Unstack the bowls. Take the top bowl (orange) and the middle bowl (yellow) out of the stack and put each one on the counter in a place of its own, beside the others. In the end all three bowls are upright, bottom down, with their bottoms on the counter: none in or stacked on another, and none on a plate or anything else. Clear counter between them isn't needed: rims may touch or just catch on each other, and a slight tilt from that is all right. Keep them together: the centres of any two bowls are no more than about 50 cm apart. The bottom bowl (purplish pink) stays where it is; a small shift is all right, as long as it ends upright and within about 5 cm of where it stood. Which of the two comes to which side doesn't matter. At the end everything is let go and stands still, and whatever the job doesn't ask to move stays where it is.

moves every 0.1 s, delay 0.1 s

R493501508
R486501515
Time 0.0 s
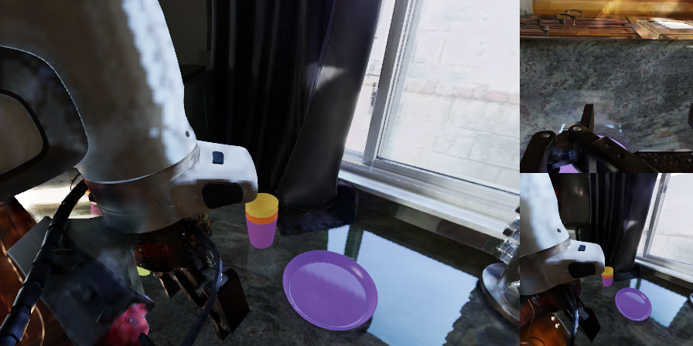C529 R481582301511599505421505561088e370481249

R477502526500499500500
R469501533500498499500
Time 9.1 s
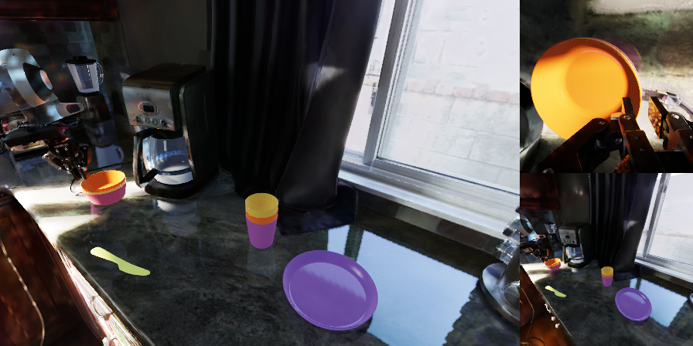C529 R368606429522598500403522493021e391494324

R502506499
R501504499
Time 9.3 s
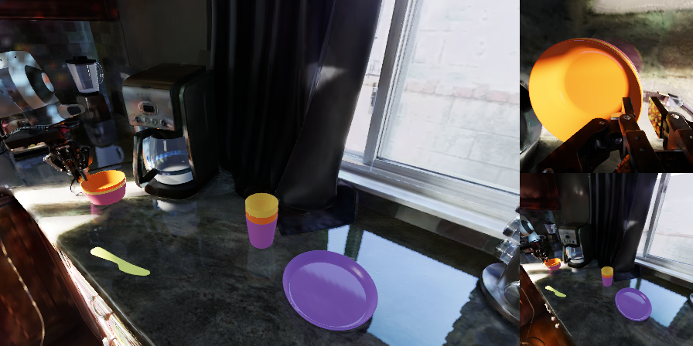C529 R369607429522598499403521493021e391494325

R501503499
R501502499
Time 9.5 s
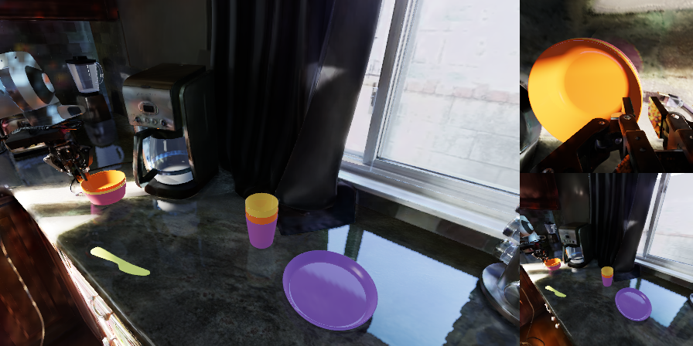C529 R369607429522598499403521493021e391494325

R501502499
R502502498
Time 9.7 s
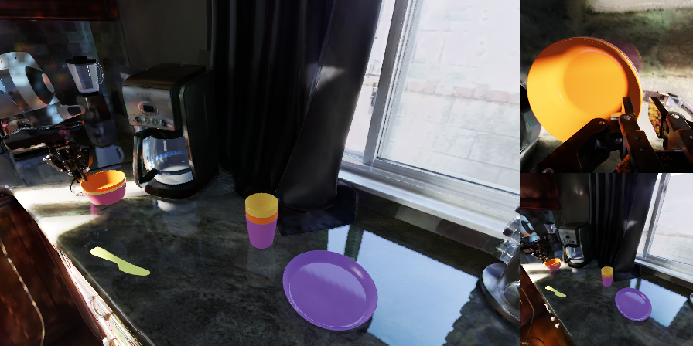C529 R368607429521598500403521493021e391494325

R502500497
R502498497
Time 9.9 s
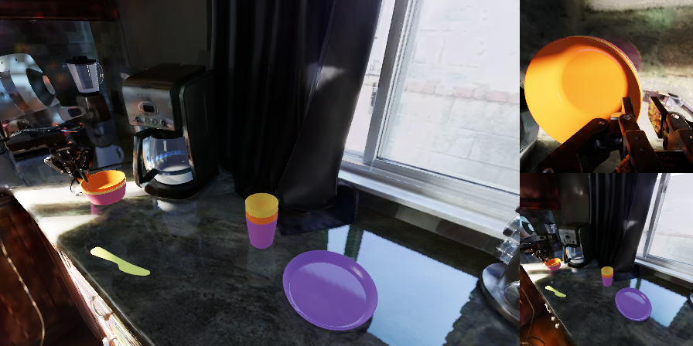C529 R368608429521598501403521493021e391494325

R502496497
R501496497
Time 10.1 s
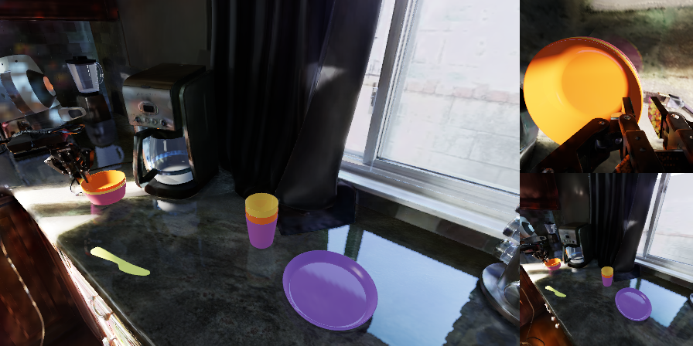C529 R369608429521598501403521493021e391494324

R500497498
hold
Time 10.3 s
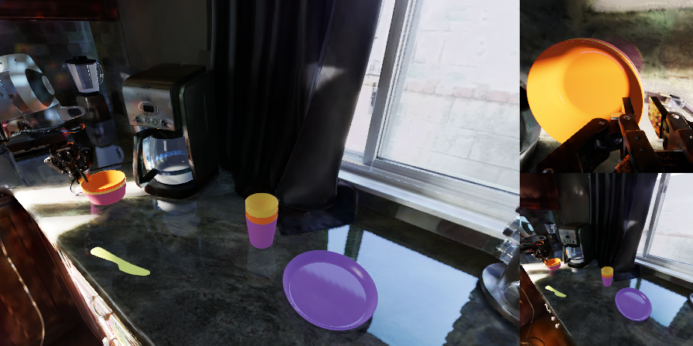C529 R369608429521598501403521493021e391493324

hold
hold
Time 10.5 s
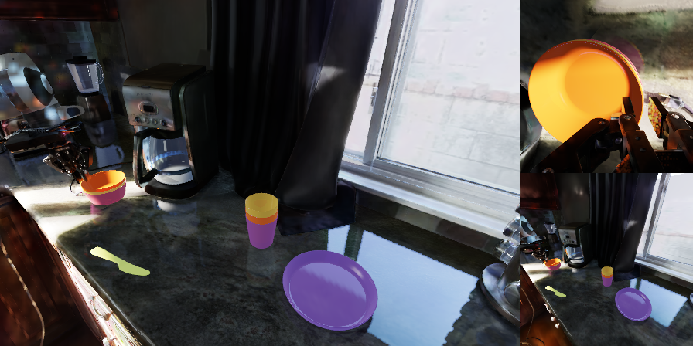C529 R369607428522598502403522493021e391493323

hold
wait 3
R499501501500500501478
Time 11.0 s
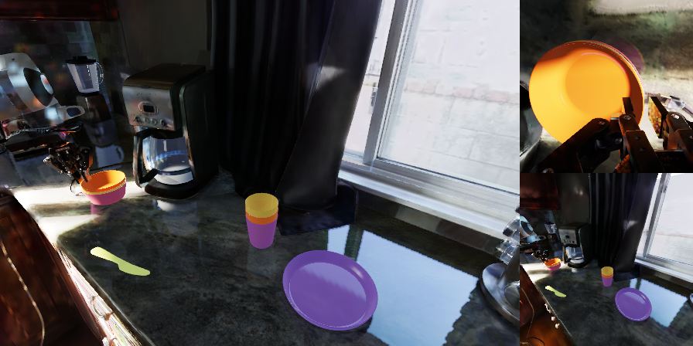C529 R369607428522598502403522493021e391493323

R499501501500500501478
R500501501500500501481
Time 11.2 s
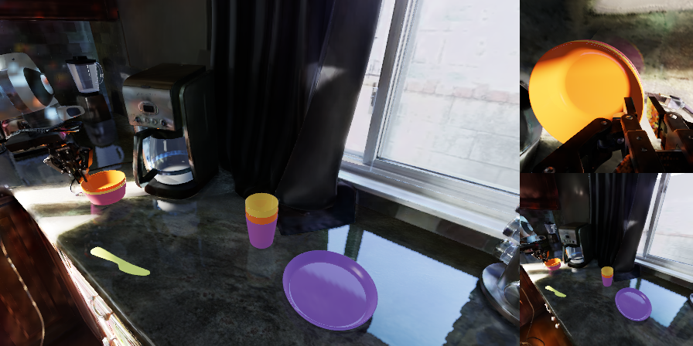C529 R369607428522598502403522493013e391493323

R500502500500500501492
hold
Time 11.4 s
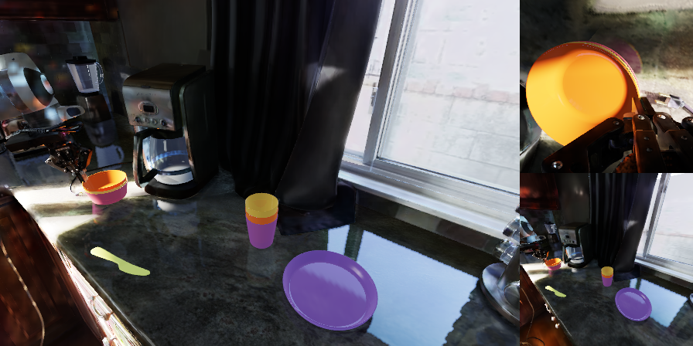C529 R369607428522598502403522493002e391493323

hold
R500495500
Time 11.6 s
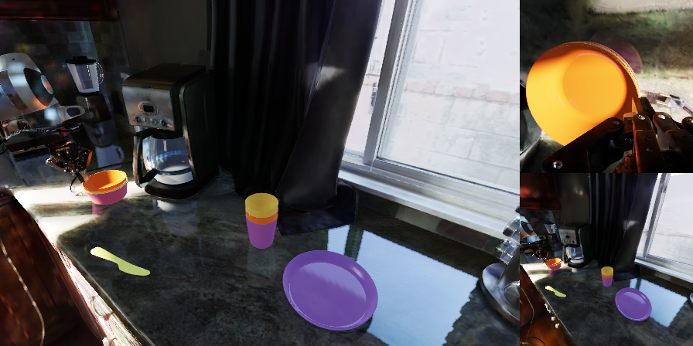C529 R369607428521598502403522493002e391493323

R500489500
R500476500
R500464500
R501456500
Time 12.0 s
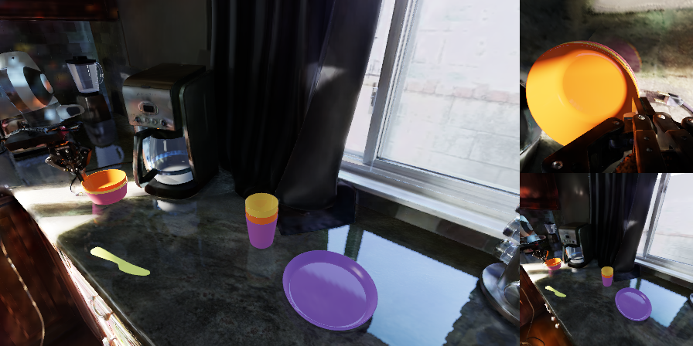C529 R369606429521598502402521494002e391492323

R501452498
R501464497
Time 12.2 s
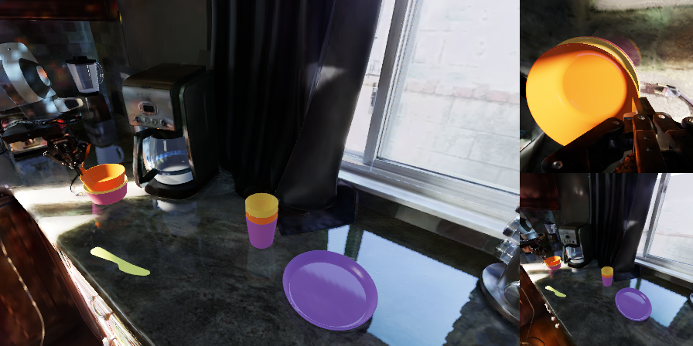C529 R369600429520598503402521494002e390491321

R500477496
R500488496497499500498
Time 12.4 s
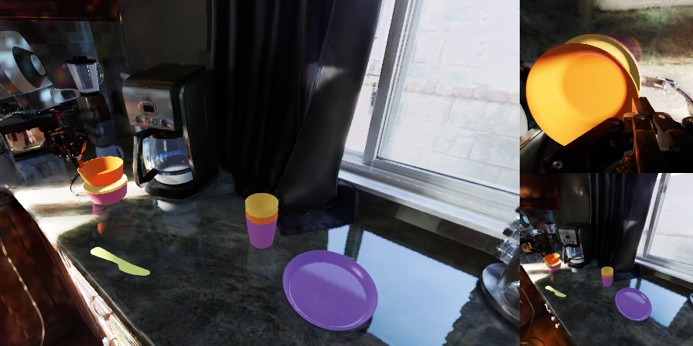C529 R369595429521598504402521494002e390489319

R500494497497499500498
R500495497497499500498
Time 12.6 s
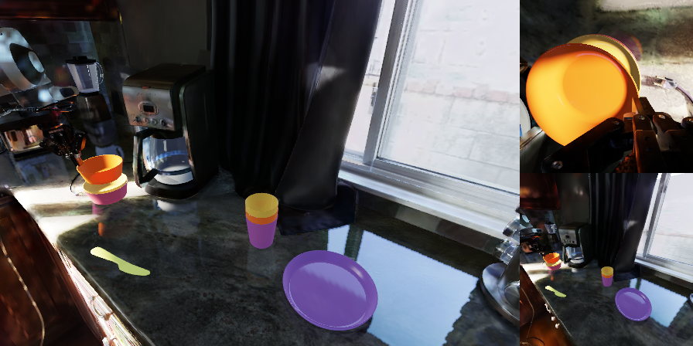C529 R369594429521598504402521495002e390489318

R500494498497499500498
R500494499
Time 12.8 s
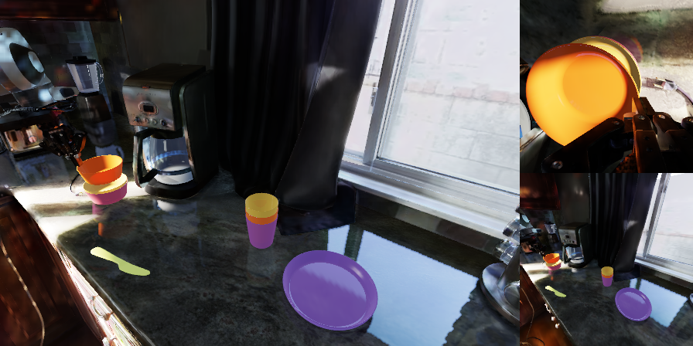C529 R369594429521598503402521494002e390489318

R500495500
R500498501
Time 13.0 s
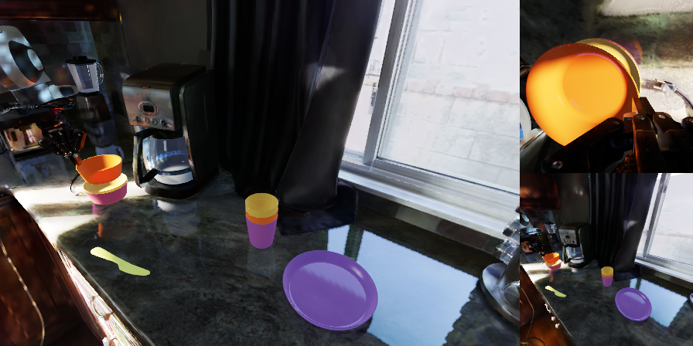C529 R369593428521598502402521493002e390489318

hold
hold
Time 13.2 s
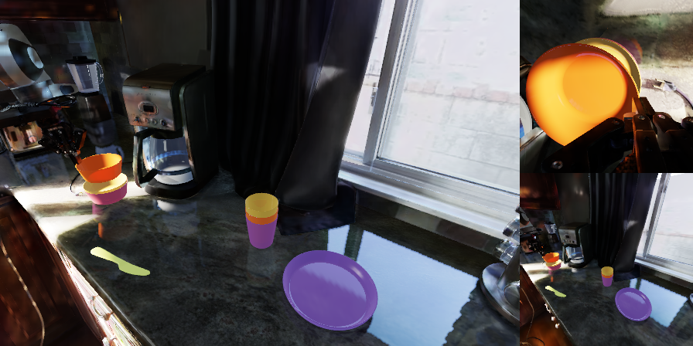C529 R369592428521598502402521493002e390489318

R499502501
R499502501
R499502501
hold
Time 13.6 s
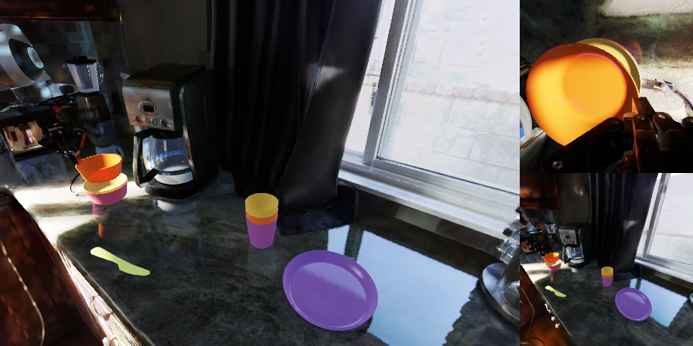C529 R369593428521598501402521493002e390489318

hold
hold
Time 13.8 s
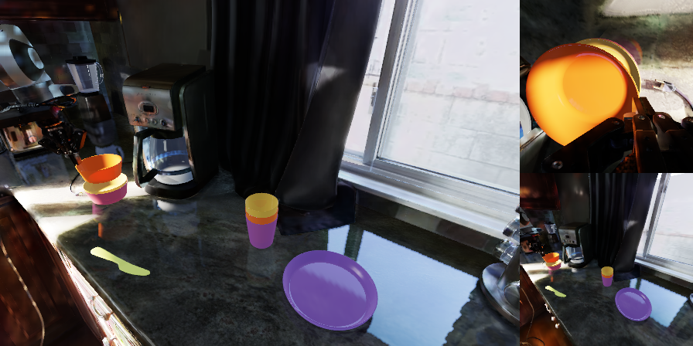C529 R369593428521598501402521493002e390489318

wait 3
R504500490
R507500481
R513500467
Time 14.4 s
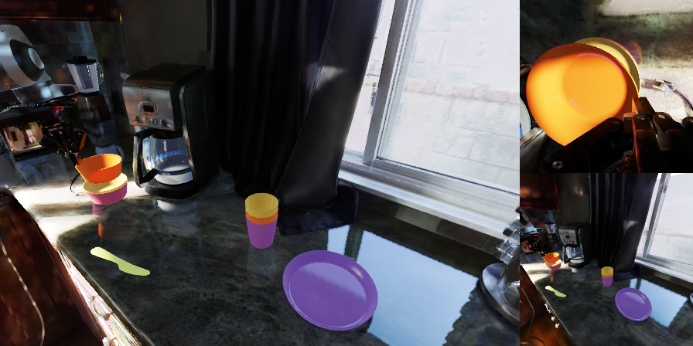C529 R369593428521598501402521493002e390489318

R519499455
R522497450
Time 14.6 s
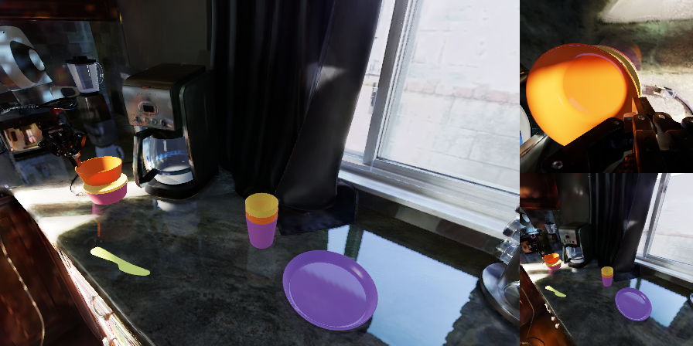C529 R370594425520598500402520493002e390488317

R528495447
R532495447503499498498
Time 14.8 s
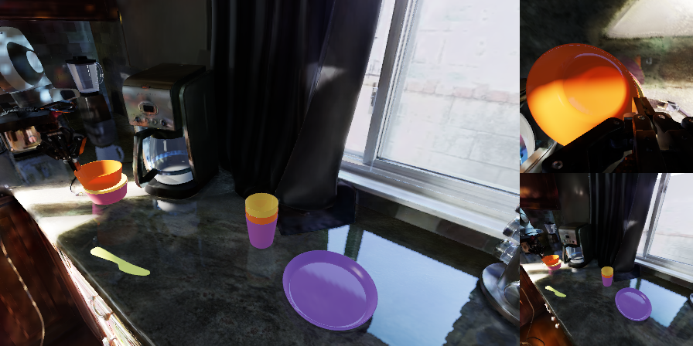C529 R372594420520598499402520493002e390486312

R535495447503499498498
R528496458503499499498
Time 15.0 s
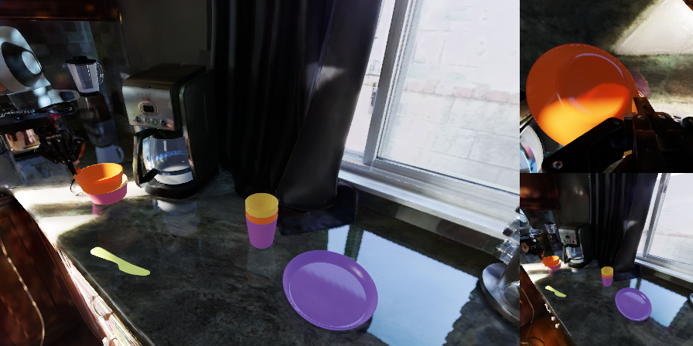C529 R376594414520598499402520493002e389483306

R531497462503499499498
R535497464503499499498
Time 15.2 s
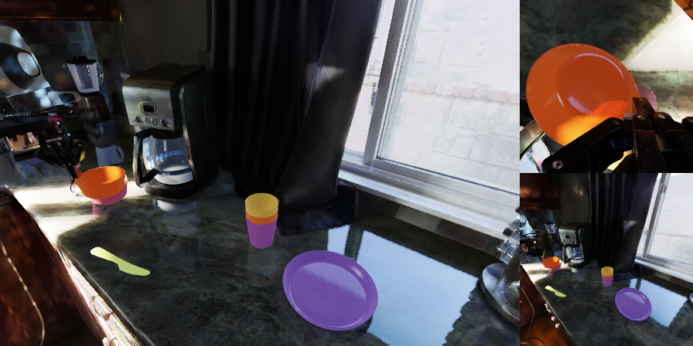C529 R380593409520598499402520493002e389480301

R541498463503500499498
R534498470503500499498
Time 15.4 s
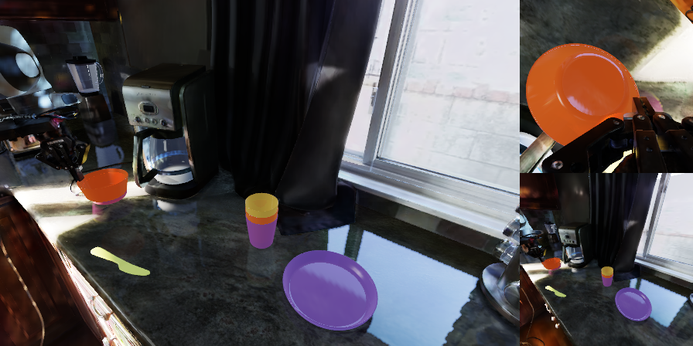C529 R384593405520598499402520492002e388479297

R536497471503500499498
R538497471503499500498
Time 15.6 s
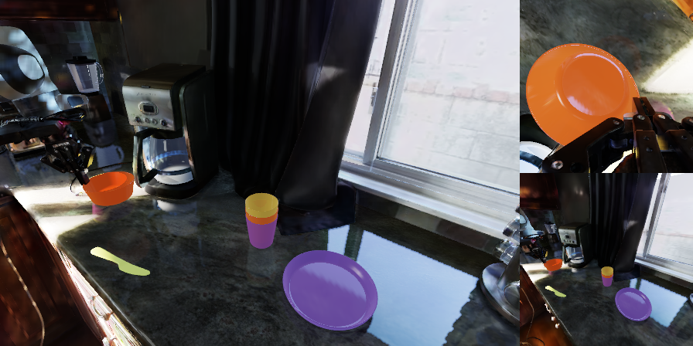C529 R389593401521598499402521493002e388478293

R543497470503499500498
R534497475504500500498
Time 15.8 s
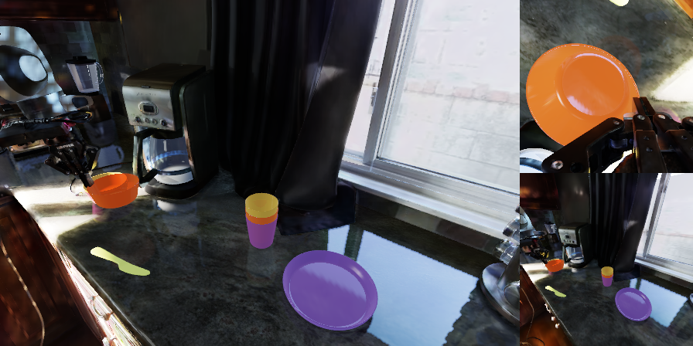C529 R394593398520598498402520492002e387477290

R535498475504500499498
R536500474504500499498
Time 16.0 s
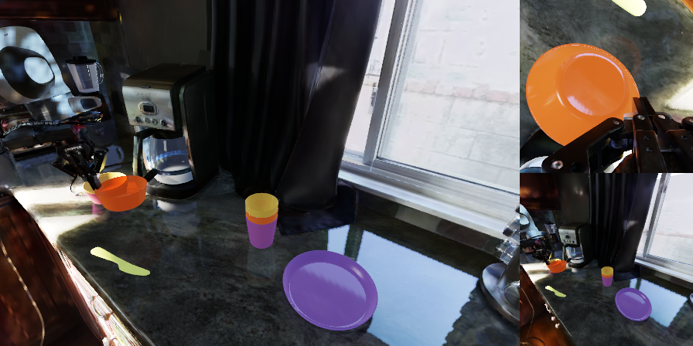C529 R400593395520598499402520493002e387477288

R541501471503499499498
R533500476503499500498
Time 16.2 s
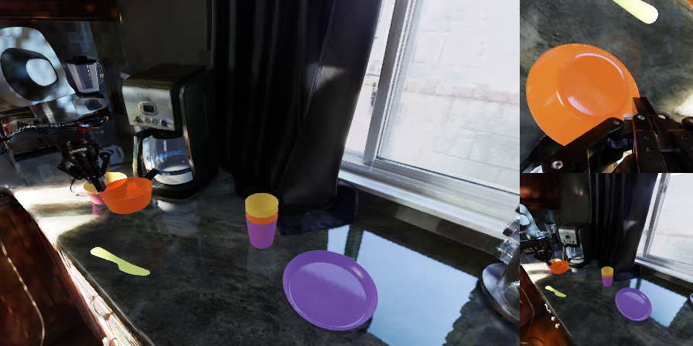C529 R404594393521598499402521493002e387476285

R531508477503500500498
R529516478503500500498
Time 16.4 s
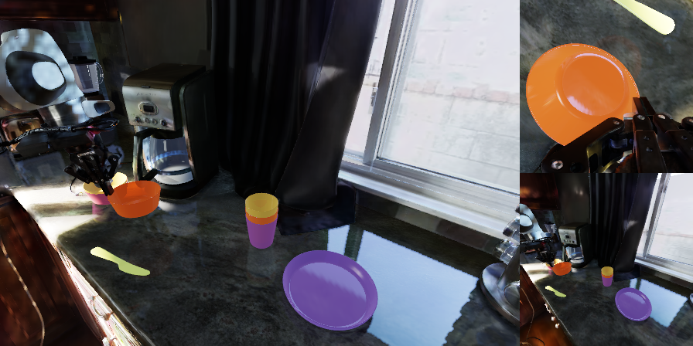C529 R410594390521598499402520493002e387476284

R530522478503499499498
R525519481503499499498
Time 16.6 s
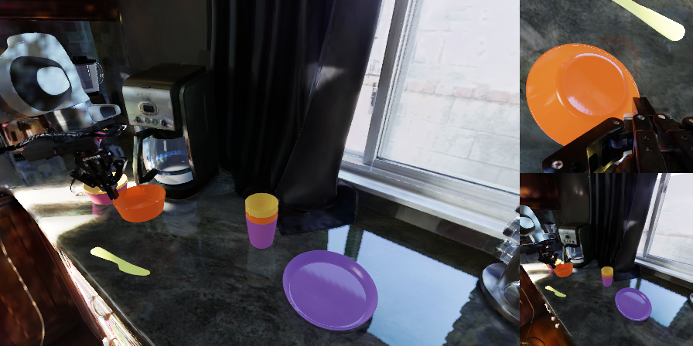C529 R413597388520598499402520493002e387476283

R519520486503499499498
R513520490503499498498
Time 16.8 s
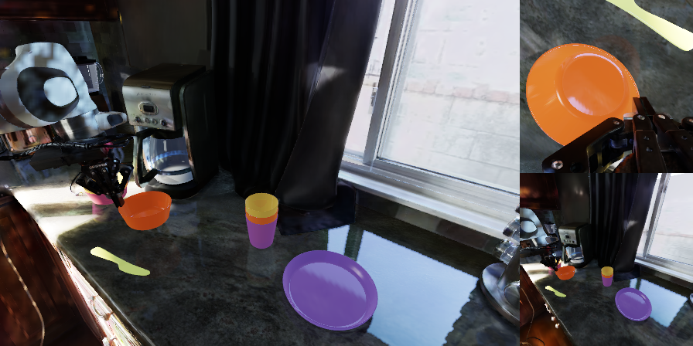C529 R417600385519598499402519494002e388476283

R510521493502499498498
R509521494502499498498
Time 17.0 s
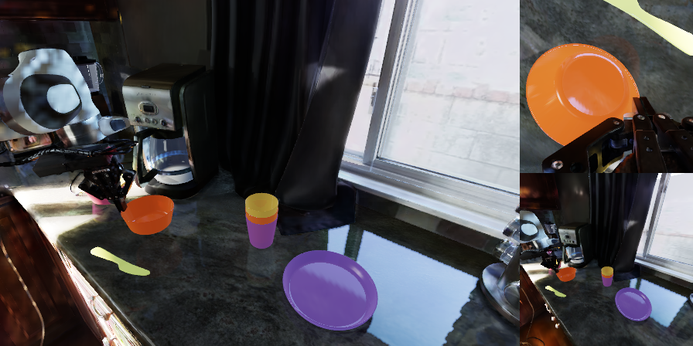C529 R418602384519598500402519493002e388476284

R509518496
R508514496503500498498
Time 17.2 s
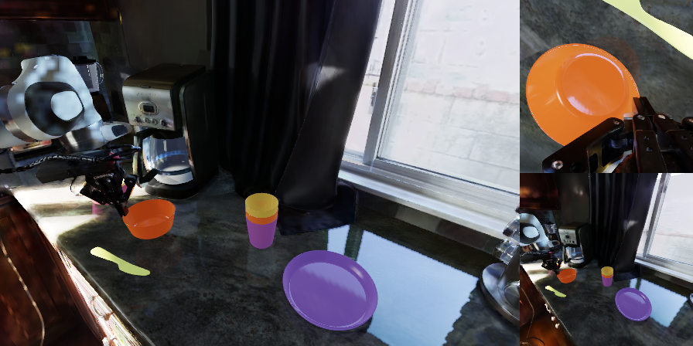C529 R418605384519598499402519492002e389476285

R507512497503501498498
R506511497503501498498
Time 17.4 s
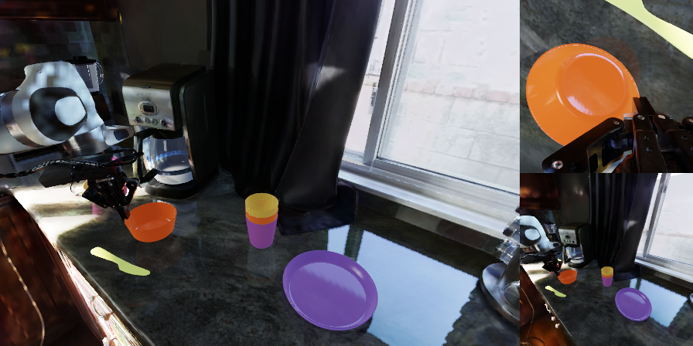C529 R419607383519598500402519492002e390476286

R505511497502501498498
R505512497
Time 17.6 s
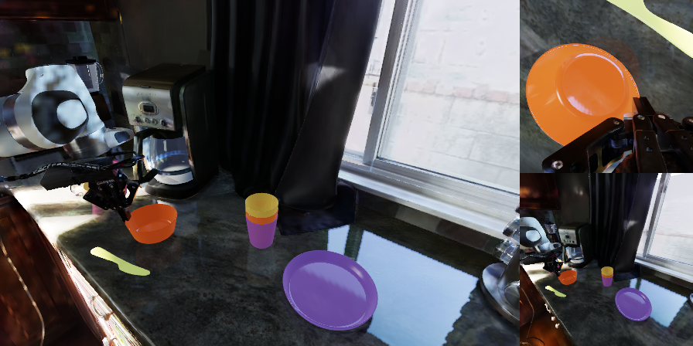C529 R419608383519598500402519492002e390477287

R505510497
R505507497503501498498
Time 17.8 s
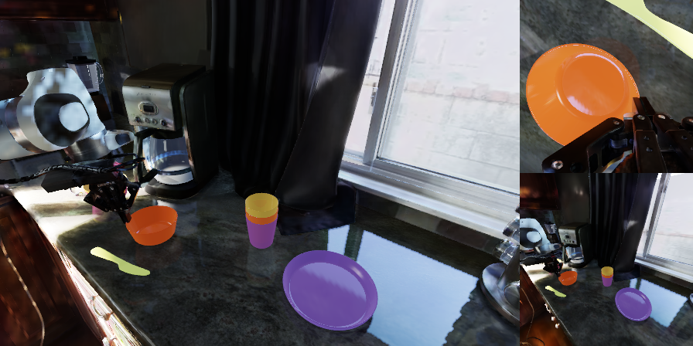C529 R419610383520598499402519492002e391477288

R505505497503501498498
R505503497503501498498
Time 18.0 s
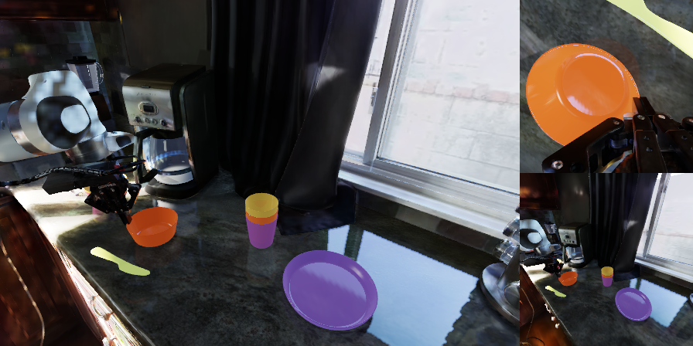C529 R419611384520598499402519492002e391477289

R505502496
R505502496
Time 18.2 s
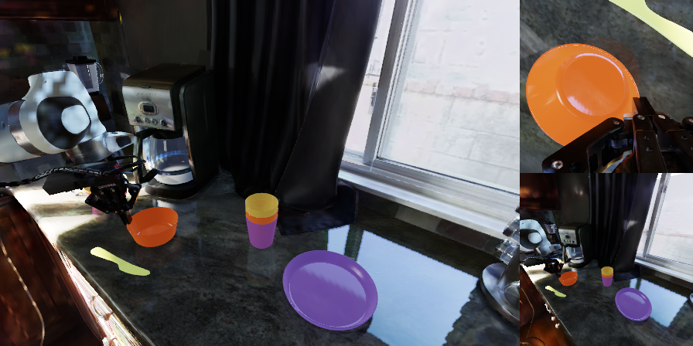C529 R419611384520598500402520492002e391477289

R504502496
R502501495
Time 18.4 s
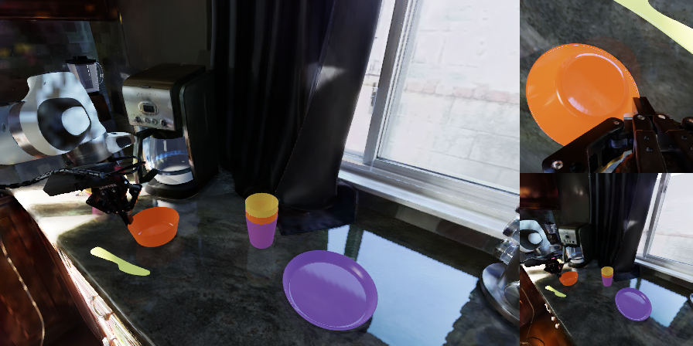C529 R420611384521598501402521492001e391477289

R501500495
R500500495
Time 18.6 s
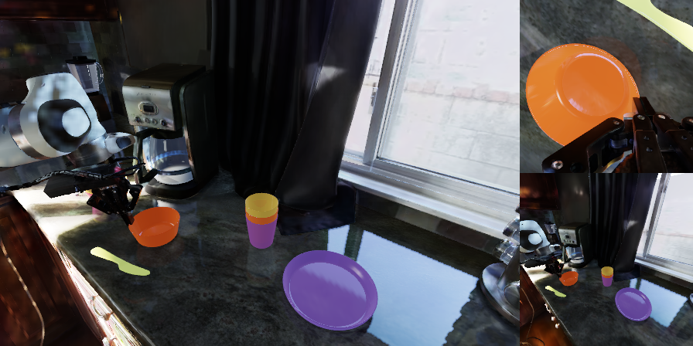C529 R420611384521598502403521493001e391477289

R500500496
R500500498
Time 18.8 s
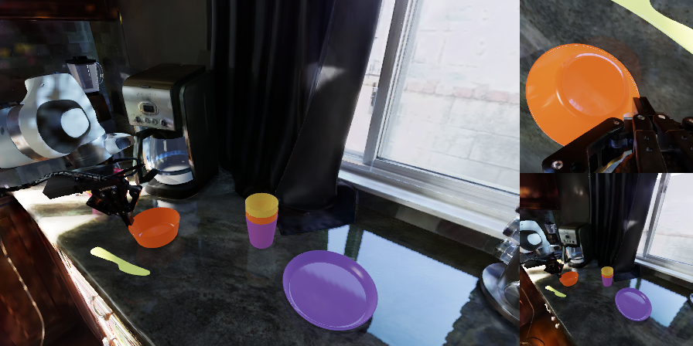C529 R420611383521598502403521493002e391477288

hold
hold
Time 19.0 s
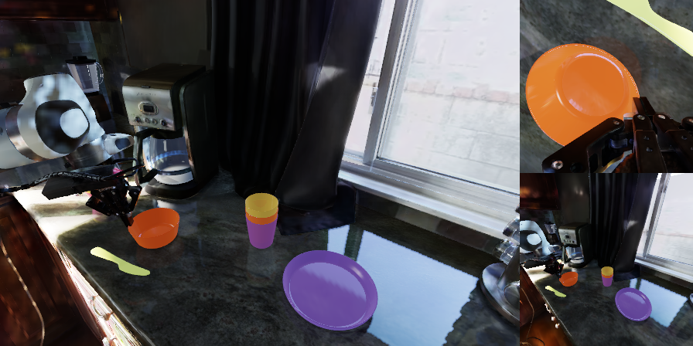C529 R420611383521598502403521493001e391477288

hold
R500499500499500500520
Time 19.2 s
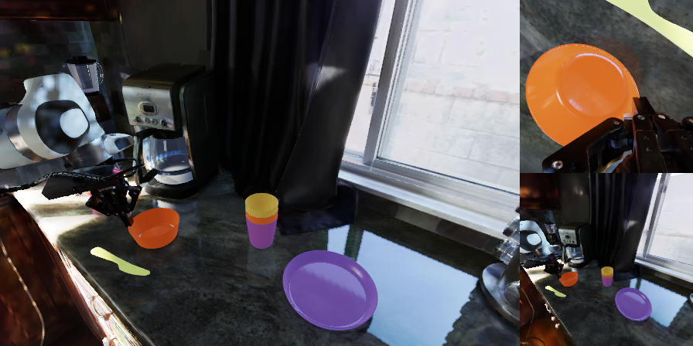C529 R420611383521598502403521493001e391477288

R500499500499500500520
R500499501500500500518
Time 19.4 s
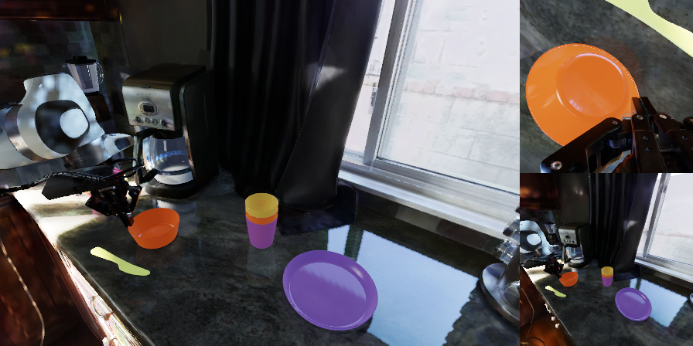C529 R420612382521598502403521493008e391477288

R500498502500500500508
R497488502
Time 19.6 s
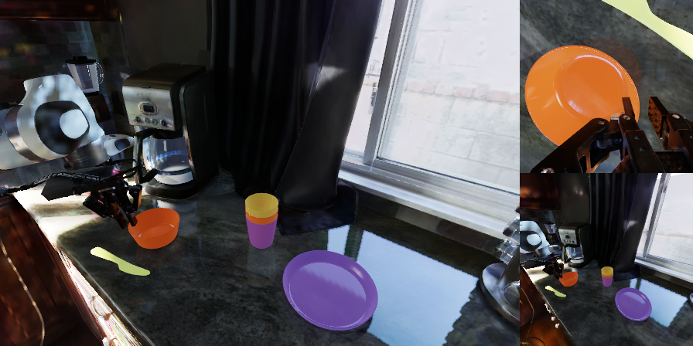C529 R420612382521598502403521493022e391477288

R495478503
R482468512
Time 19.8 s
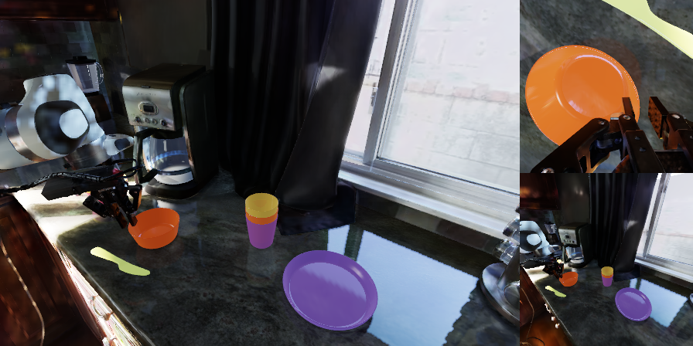C529 R421611382521598502403522493022e391477287

R469461521
R458468529
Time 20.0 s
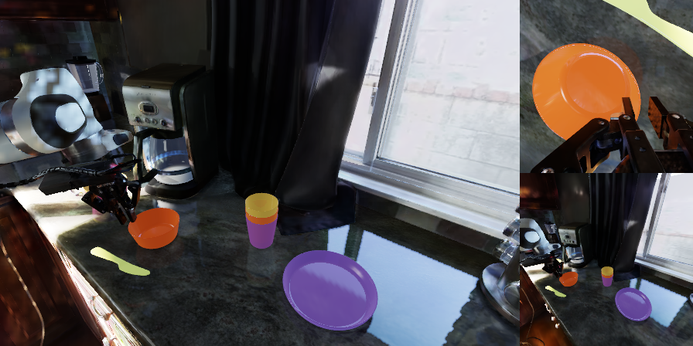C529 R420607383522597502403522494022e389476286

R454479534
R455490535
